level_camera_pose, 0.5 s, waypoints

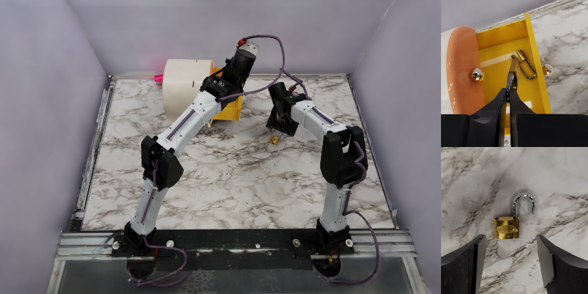R 242 896 577, 19 90 38, 91 -1 -42, 59. L 45 693 660, 10 46 88, 95 23 -23, 5. Camera 962, 0 87 49, 100 0 0
R560724394519590538591499458059 L511673415510546588595523477005

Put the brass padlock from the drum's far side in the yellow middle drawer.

R557734393519590539591499457059 L511687426511547587595522477000
